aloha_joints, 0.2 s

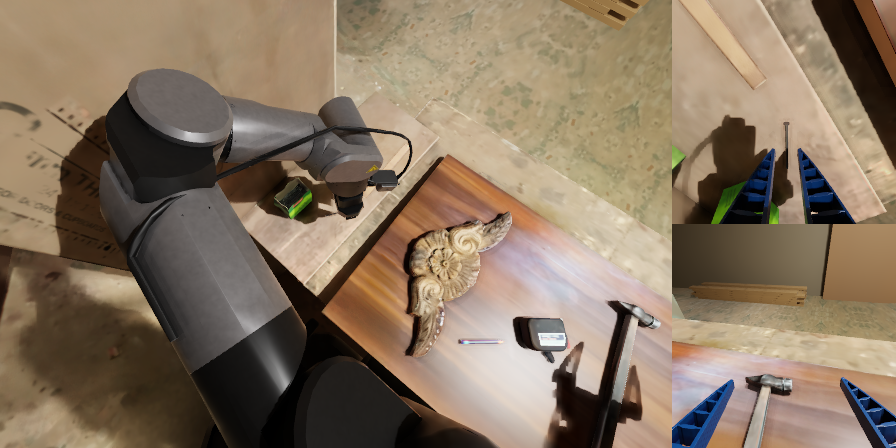R joints 6 -10 -31 -119 114 -53 42, 432 -322 168, 92 24 -30, 25 -97 0, 101. L joints -56 91 -79 -103 -90 -55 -82, 293 406 51, 0 0 -100, -58 -82 0, 22. Camera 86 258 726, 23 18 -96, 64 -77 0
[-0.982, 1.583, -1.386, -1.800, -1.577, -0.953, -1.426, 0.22, 0.112, -0.176, -0.541, -2.076, 1.996, -0.923, 0.728, 1.00]

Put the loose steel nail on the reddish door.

[-0.976, 1.572, -1.390, -1.792, -1.586, -0.944, -1.428, 0.22, 0.112, -0.176, -0.541, -2.076, 1.996, -0.923, 0.728, 1.00]
